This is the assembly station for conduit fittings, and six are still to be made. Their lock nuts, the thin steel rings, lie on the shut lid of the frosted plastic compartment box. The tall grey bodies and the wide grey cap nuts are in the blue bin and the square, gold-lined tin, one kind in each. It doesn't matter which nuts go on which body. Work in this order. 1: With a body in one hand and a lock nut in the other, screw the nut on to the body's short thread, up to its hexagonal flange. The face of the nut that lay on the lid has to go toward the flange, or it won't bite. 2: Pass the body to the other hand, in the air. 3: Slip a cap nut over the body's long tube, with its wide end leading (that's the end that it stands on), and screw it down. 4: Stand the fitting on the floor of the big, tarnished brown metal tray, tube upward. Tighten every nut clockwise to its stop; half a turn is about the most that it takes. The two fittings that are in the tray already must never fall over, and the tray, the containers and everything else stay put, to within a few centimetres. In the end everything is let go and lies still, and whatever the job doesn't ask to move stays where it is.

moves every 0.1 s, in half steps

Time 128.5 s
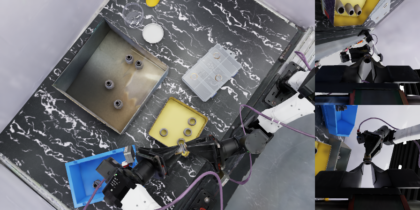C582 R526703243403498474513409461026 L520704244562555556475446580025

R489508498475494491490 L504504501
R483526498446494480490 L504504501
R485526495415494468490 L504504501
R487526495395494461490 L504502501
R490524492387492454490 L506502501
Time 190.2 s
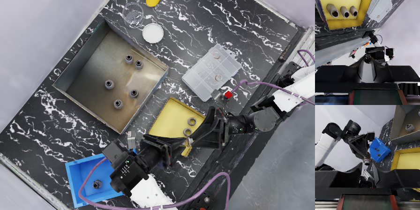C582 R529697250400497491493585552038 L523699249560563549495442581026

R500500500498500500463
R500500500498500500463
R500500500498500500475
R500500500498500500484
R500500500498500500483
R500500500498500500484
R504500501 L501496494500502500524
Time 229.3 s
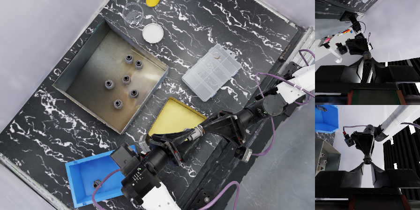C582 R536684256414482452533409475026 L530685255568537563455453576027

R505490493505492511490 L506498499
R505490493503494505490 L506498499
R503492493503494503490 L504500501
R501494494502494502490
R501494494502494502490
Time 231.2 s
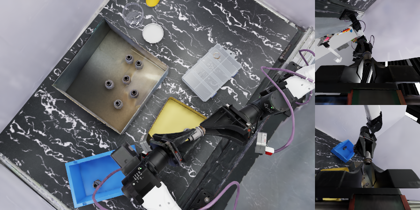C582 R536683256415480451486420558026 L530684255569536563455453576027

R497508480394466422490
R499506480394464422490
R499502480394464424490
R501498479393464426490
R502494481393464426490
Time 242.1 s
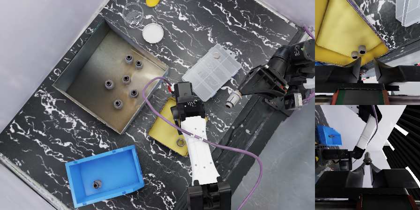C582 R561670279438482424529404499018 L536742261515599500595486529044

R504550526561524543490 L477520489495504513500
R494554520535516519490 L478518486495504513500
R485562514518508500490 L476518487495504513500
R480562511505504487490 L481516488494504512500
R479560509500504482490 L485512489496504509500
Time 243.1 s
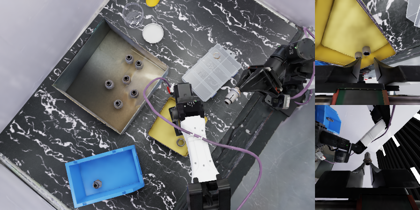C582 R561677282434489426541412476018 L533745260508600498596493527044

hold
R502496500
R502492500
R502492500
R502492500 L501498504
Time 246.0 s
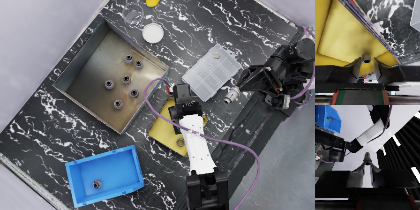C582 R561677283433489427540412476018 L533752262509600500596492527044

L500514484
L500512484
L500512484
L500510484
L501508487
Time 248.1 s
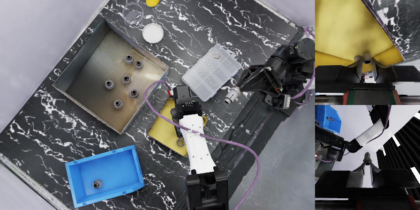C582 R561677282433489426541412476018 L534750258511599494597491525032

L533340554568534458490
L536310557599550451490
L533294556618560450490
L535296545630570460490
L540300538637578471490
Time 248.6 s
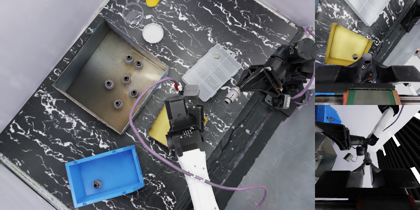C582 R561677282433489426541412476018 L537719265537583541593465487032

L540300532643584488490
L539292528650584501490
L537292516651582515490
L534294505651580525490
R494500501500502502490 L530316495634568531490
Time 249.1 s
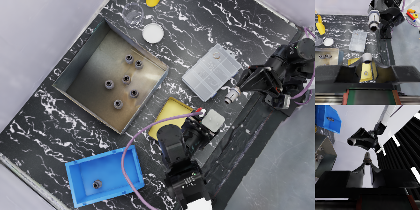C582 R561677282433489426541412476018 L541687267561538570575499434032

R491498504500504502490 L524338490619558534490
R480496494500506502490 L521396495577538523490
R470496486500506502490 L518444500542520513490
R470496478500504502490 L515474501519510504490
R474502475500500500490 L510482500511506502490
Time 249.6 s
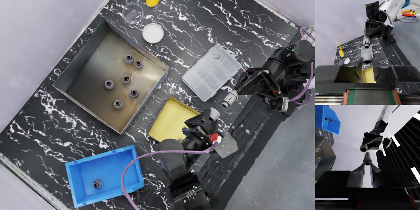C582 R558676279434489425541412477018 L543675267569520570563530429032

R481504488 L507478496511506502490
R487500497 L507476496511506502490
R492498502501506504490 L507476496509506502490
R494496501501506506490 L509476496509506502490
R496496501501504506490 L507478496509506502490
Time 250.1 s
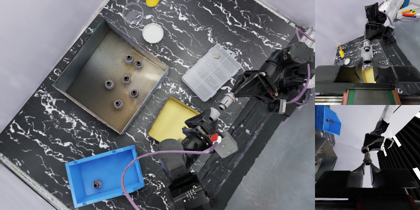C582 R557677278434489426539411478018 L543675267569519569563531428032

R496496501501504506490 L507478496509504502490
R498496500 L505480497507504503490
L503482497507502503490
L502486500
L502494500
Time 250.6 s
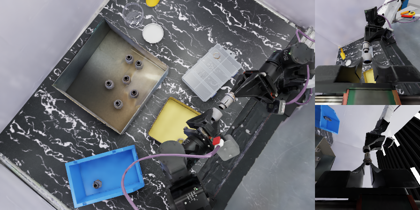C582 R557675279433488427542412476018 L544672267571518569561533428032

R498504500
R500506500
R500506498
R500504498
R500504500
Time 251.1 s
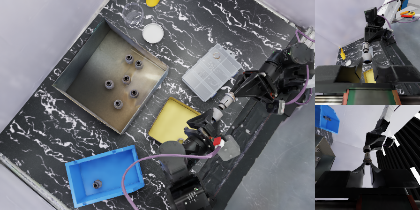C582 R556675278433488427542412476018 L544672267571517568561533428032

R500504500
R500504500
R500504500
R500504500
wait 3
R500504500
hold
hold
R498504500507494505490
R494504501515490511490
R493504495515490511490
R495496489510490510490
R504484483507492511490
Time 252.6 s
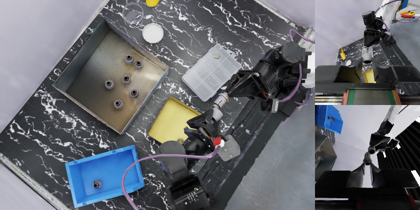C582 R553679279434492425541413473018 L544672267571517568561534428032

R507476484505494511490
R505476487504494509490
R504478491502496508490
R503478495502496508490
R503476495502496508490
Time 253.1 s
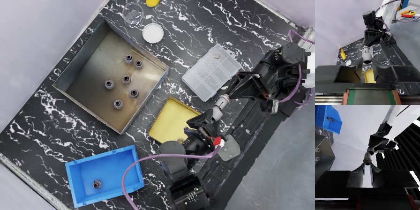C582 R554679278435491424544414473018 L544672267571518569561534428032

R505478495501496506490
R505478495501496506490
R505482495501496506490
R501492496
R502498498
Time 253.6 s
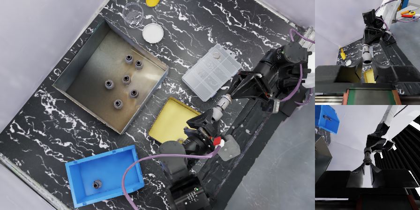C582 R554676277437490423547416473018 L544672267571518569561534429032

hold
hold
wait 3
R496498499
R491498498502502500490
R486498493
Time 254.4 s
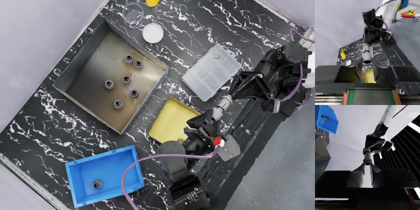C582 R555675277438489423548416473018 L544672267571518569561534429032

R481500490500504498490
R478506486499506496490
R475508481499504494490
R476508477499502494490 L505504497
R477510472498500492490 L510504498
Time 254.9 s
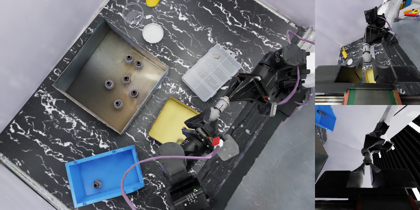C582 R552673275435488425549418471018 L542672268568518571563535431031

R477516472497498488490 L512504497500506498490
R477520472494496483490 L518504496499508496490
R479526472479492462490 L519504496499510496490
R481532470464488441490 L521504495499512496490
R487534470443482413490 L526506496499514494490
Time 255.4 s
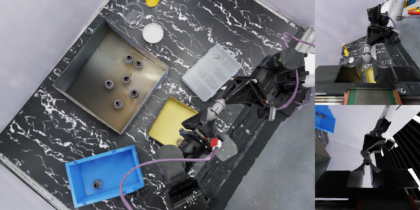C582 R549672273434486426542412478018 L540671268565519574566536434031

R493536471426478394490 L528506496497514495490
R500532471418476383490 L534506494497516495490
R505530470416474382490 L537506493499520494490
R509524469416472384490 L538502495501520494490
R511520469416472386490 L538500495503520493490
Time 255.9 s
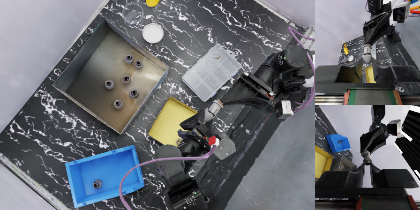C582 R548672273433488427498402519018 L539673267563520575567534434031

R511514469415472388490 L538496497503520495490
R513512468415470390490 L538496495503522495490
R514510470416468392490 L538496495505522495490
R514508470416468394490 L538496495505522495490
R512506473416468394490 L536496498505520495490
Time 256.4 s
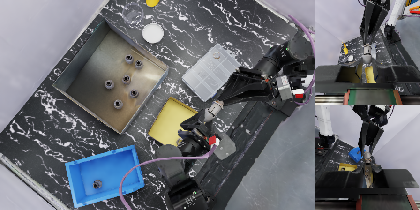C582 R547670274432488428445442561018 L539673267563521575567534434031

R512504473417470396490 L536496498505520495490
R511504475417470396490 L536496498505520495490
R511504475417470396490 L536496498505520495490
R509506477417470398490 L534496498505520495490
R509506477417470398490 L534496498505520495490
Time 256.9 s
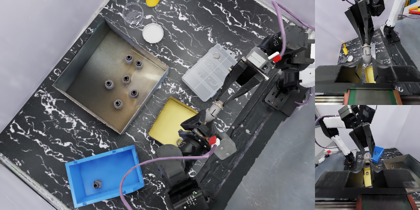C582 R546668274433489427426510567018 L539673267564521574567533433031

R510508479415472398490 L534496498505520497490
R510510481417472398490 L533494499505520497490
R509512484417474396490 L529492502507518496490
R505514485417474396490 L529490502510518498490
R507512484417474396490 L529486502512518499490
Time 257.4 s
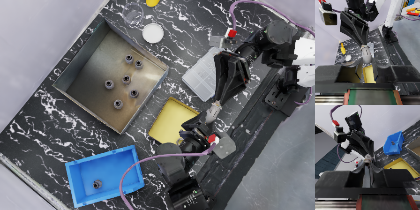C582 R543669275433490426444573540019 L540674267564522573567529432031

R500500500500500500490 L527486502512518499490
R500500500500500500490 L527486502513518501490
R504498499511502512490 L527486502513518501490
L525488502512518499490
R498504498 L523488501510516500490
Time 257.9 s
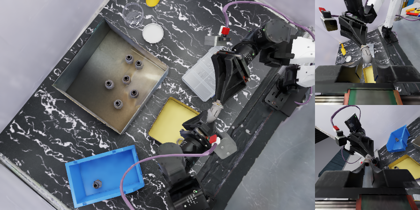C582 R544669276434489426447576536019 L541674267565521573566531432031

R498506498 L523490501510516500490
R499504496483496477490 L523490501510516500490
R499500496466494461490 L523490501510516498490
R500502498456492451490 L523490501508516498490
R499502496453490445490 L523490501508514498490
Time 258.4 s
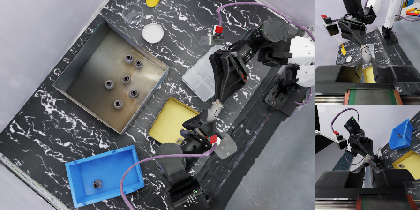C582 R543669276434490426457586527019 L541673267565521573566531432031

R500500500500500500490 L523492501508516500490
R500500500500500500490 L522494499508516498490
R502498500506502507490 L522494499508516498490
R500500498 L522494499508514498490
L524494499508514498490
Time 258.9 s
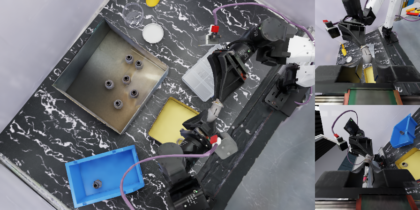C582 R543669277434490425459588524019 L541673267565520573566532432031

R502500500 L516496498506510499490
R506500501500500500490 L508498498502506500490
R509498504 L508500498502506500490
R512498508 L510498498502506500490
R517496511500498498490 L510498498502506498490
R522494514 L508498498502506498490
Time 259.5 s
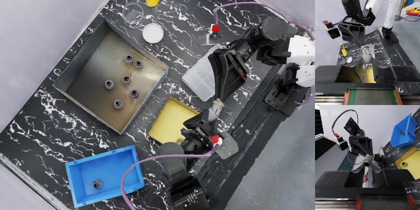C582 R544669277435490425459588525019 L541673268566520572565533432031

R524492517 L505500497
R525492519 L505502495
R521492520 L503504497
R517494521498502500490 L500504498
R514496515 L498506498
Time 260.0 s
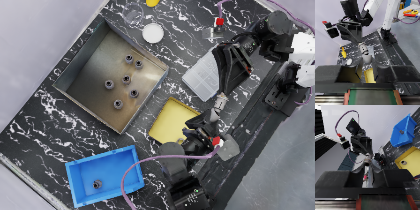C582 R546667281435490425459588525019 L543672267568518570563533430031

R512498508 L496506501
R511500502 L496506501
R511502502 L496506501
R509504502 L496506501
R507504503 L496506501
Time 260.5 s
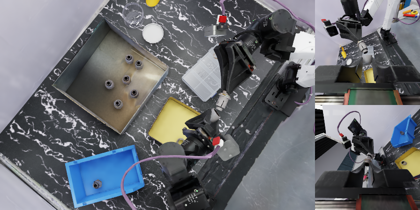C582 R548666281435489425457587524019 L543672267569518570563533430031

R504508501 L496506501
R500512502 L498506500
R498510502 L498506500
R498504500 L500506500
L498504500
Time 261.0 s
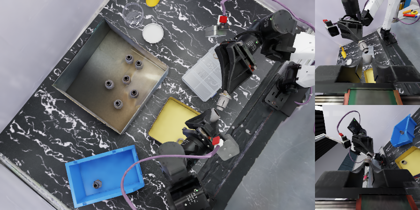C582 R548667282435489425458588524019 L543672267569518570563533430031

L498506500
L498504500
L498504500
L500504500
L500504500
L500504500
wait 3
R505502511504502501490 L499538494506508519490
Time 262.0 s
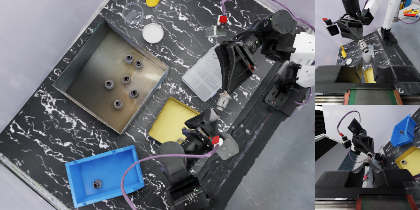C582 R548667282435490425459588524019 L542673267568519571563533430031

R511504520507502505490 L497574488511518539490
R509514521531510528490 L497598488510522543490
R506522515554516549490 L498604490507522541490
R508530500577518568490 L505570495504514526490
R505538497592522578490 L512532499503508514490
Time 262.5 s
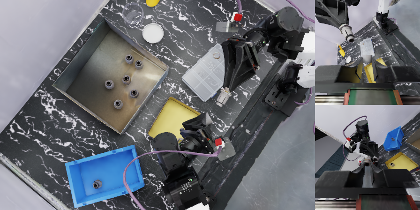C582 R550668284432492427444569545019 L542689266569531565550543425031

R503542495599522582490 L513500501505506505490
R501548496605520583490 L511490504507504503490
R502550500611516581490 L505490503507502503490
R502552502615514580490 L505490503507502503490
R507552503619508580490 L505488503507504503490
